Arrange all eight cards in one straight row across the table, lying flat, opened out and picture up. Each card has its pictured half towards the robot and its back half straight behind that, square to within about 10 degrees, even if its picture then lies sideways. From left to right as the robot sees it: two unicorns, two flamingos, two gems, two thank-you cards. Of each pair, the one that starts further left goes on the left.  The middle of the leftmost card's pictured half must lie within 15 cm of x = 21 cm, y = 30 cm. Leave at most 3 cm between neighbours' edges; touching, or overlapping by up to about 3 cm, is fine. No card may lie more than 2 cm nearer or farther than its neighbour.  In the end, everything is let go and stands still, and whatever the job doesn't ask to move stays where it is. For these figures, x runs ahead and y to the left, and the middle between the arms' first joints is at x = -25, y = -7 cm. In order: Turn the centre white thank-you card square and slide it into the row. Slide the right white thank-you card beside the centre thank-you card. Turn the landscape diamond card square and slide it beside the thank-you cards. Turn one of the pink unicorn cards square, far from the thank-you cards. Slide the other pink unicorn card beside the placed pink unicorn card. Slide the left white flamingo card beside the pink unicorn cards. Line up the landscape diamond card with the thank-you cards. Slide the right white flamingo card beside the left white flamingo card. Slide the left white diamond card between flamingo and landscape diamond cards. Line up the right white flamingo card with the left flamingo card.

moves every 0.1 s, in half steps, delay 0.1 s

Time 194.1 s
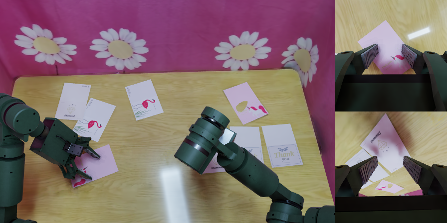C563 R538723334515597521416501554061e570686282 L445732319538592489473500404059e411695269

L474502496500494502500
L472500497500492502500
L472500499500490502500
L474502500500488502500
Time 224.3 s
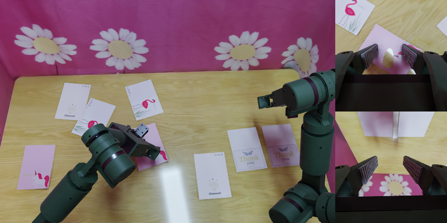C563 R580707361495593537401500487061e586689289 L487732339527591531576500435059e426697265

L479502484
L477502486498504500500
L477502484
L477502486500502502500
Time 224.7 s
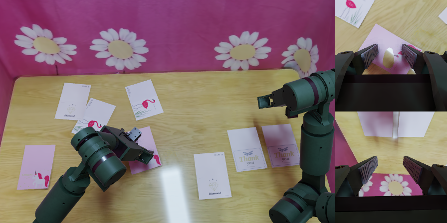C563 R580707361495593537401500487061e586689289 L483732336527592530574499433059e425698263

L477504486
L477502486498502502500
L477502486
L477502486
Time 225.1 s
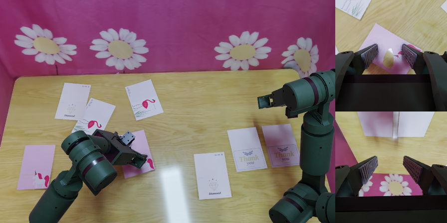C563 R580707361495593537401500487061e586689289 L478732332527592529573500432059e421700261

L477502484
L477502486498502502500
L477502488
L475502488e495506485
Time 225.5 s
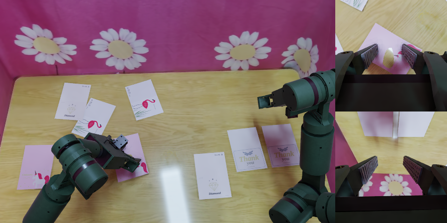C563 R580707361495593537401500487061e586689289 L473732329527592528573500431059e419701259

L477502488e498506484
L477502488
L475502488498502502500
L477502488
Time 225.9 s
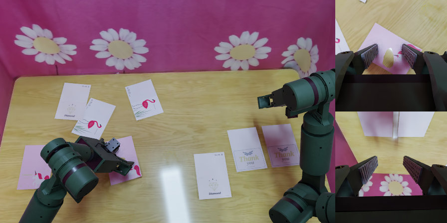C563 R580707361495593537401500487061e586689289 L468732327526593527573500431059e417702257

L475502490498502502500
L473502489498504502500
L475502490
L475502490500506502500
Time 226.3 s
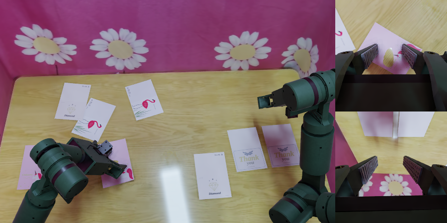C563 R580707361495593537401500487061e586689289 L462732325526593525571499430059e414702256

L475502492498508502500
L474502494498506502500
L472502493498508502500
L472502493498508502500
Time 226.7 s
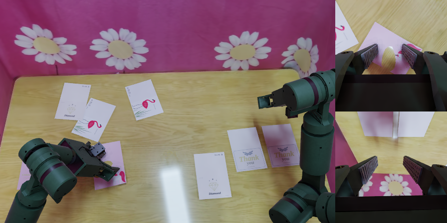C563 R580707361495593537401500487061e586689289 L457732323527594523567499426059e410702256

L472502495498506502500
L472502495498508504500
L472502495500508504500
L474500496500508502500
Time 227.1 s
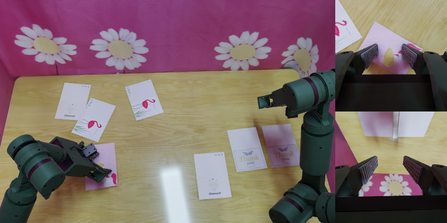C563 R580707361495593537401500487061e586689289 L452732322526594520562500421059e406702257

L472502495498508502500
L470502497498508502500
L474500498498506502500
L472502497498504504500
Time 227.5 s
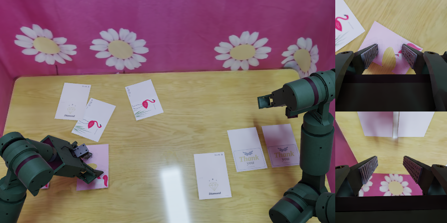C563 R580707361495593537401500487061e586689289 L446732321527595518557500418060e402701257

L472502499498504504500
L474500500
L474500502500502502500
L472502503498500504500
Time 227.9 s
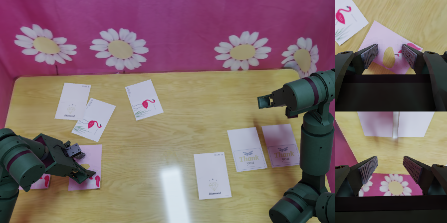C563 R580707361495593537401500487061e586689289 L440732321525595516555500416060e399700258

L474502504
L475500506500498502500
L475500508498496502500
L475502508498496502500
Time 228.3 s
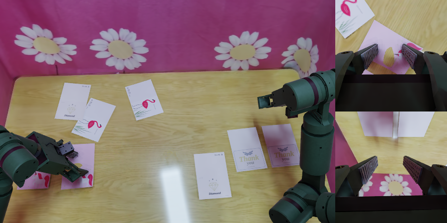C563 R580707361495593537401500487061e586689289 L435732322523596515556500417060e396700258

L485500505
L492500501500498502500
L490502501
L494496501
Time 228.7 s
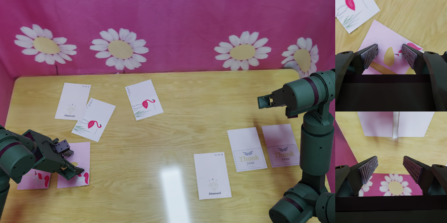C563 R580707361495593537401500487061e586689289 L432732323522596515558500418060e395699259

L498492500
L498484500
L498474498
L498480500
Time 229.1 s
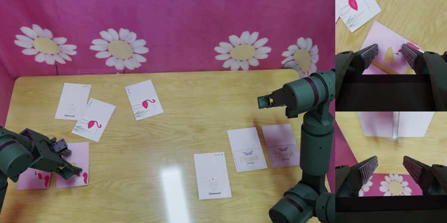C563 R580707361495593537401500487061e586689289 L431730323521597515558500418060e395698261

L498482500
L496476498
L494474497
L496480498
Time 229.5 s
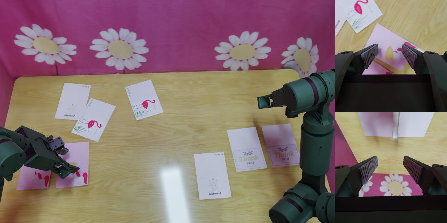C563 R580707361495593537401500487061e586689289 L430725322521597515558500418060e396697263

L498490500e513498507
Le512500503
hold
hold
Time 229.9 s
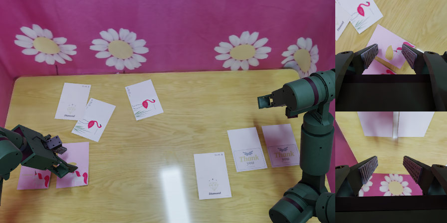C563 R580707361495593537401500487061e586689289 L429723322522597515558500418060e398697265

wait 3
L503502508e504498504
L508504527500504498500e507494511
L515504550503510494500e510490521
L522504568503514490500e515484528
